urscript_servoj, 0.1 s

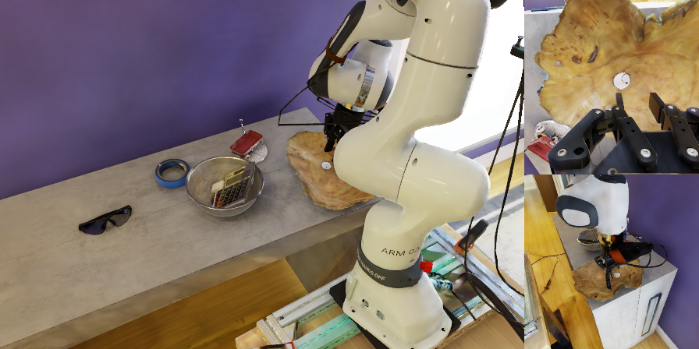R joints -60 20 29 -146 12 163 -126, 401 -189 74, 10 20 -97, -99 13 -7, 38. Camera -431 562 1032, 62 -39 -68, -53 -85 0
servoj([-1.0504, 0.3416, 0.5146, -2.5534, 0.2102, 2.8388, -2.1932])
rq_move(144)

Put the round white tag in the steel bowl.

servoj([-1.1027, 0.4771, 0.5464, -2.4930, 0.2328, 2.8885, -2.2669])
